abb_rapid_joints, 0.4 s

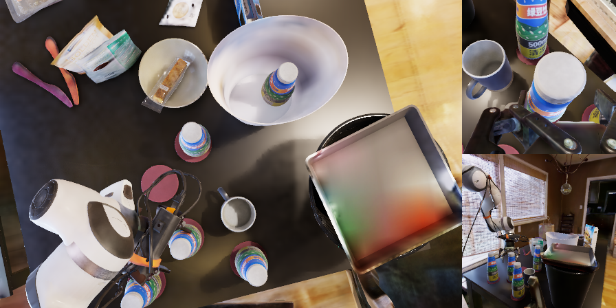R joints -6 17 29 -127 -31 104 -18, 395 55 146, -33 -55 -76, -87 50 1, 84. Camera 519 -25 1153, 8 -3 -100, -2 -100 3
MoveAbsJ [-6.5,17.4,28.6,-127.0,-30.9,104.1,-17.7], vmax, fine, tool0;
g_MoveTo 84.5;

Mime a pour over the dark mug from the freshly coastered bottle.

MoveAbsJ [2.1,39.8,22.0,-112.4,-40.2,93.8,-8.5], vmax, fine, tool0;
g_MoveTo 84.3;
